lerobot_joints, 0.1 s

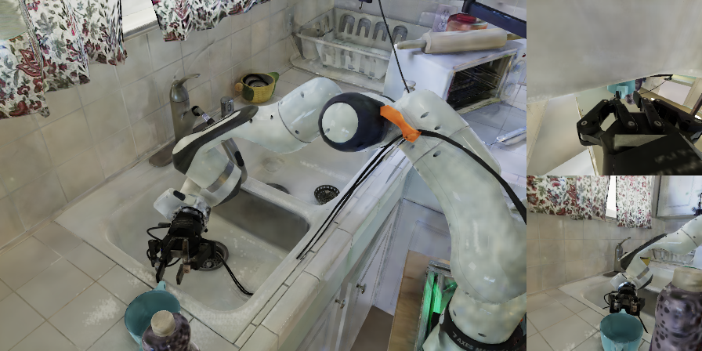R joints -32 62 28 -83 51 81 -135, 577 149 37, -31 95 9, -95 -31 0, 37. Camera 194 579 733, 30 -72 -62, -92 -39 0
{"j1.pos": -32.0, "j2.pos": 61.8, "j3.pos": 27.5, "j4.pos": -82.7, "j5.pos": 51.1, "j6.pos": 80.6, "j7.pos": -135.1, "grip.pos": 42}

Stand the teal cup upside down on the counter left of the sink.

{"j1.pos": -30.7, "j2.pos": 61.5, "j3.pos": 28.0, "j4.pos": -83.5, "j5.pos": 51.5, "j6.pos": 81.4, "j7.pos": -135.1, "grip.pos": 42}
